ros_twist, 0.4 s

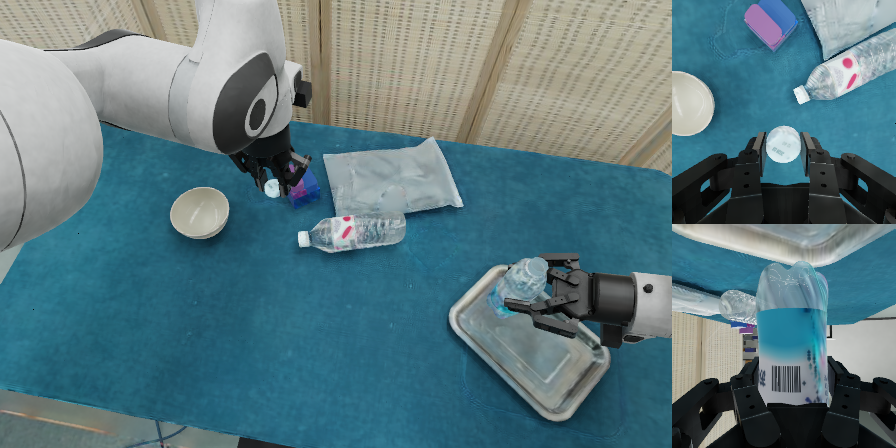R 488 -209 143, 5 95 -31, -100 6 1, 52. L 533 208 227, 0 0 -100, -8 -100 0, 29. Camera 158 12 796, 49 12 -86, 24 -97 0

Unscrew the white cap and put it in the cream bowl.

right_twist: {linear: {x: -0.095, y: -0.229, z: -0.037}, angular: {x: -0.01, y: -0.01, z: -0.09}}
right_gripper: {position: 0.013}
left_twist: {linear: {x: 0.035, y: 0.252, z: -0.058}, angular: {x: 0.00, y: 0.00, z: 0.36}}
left_gripper: {position: 0.000}
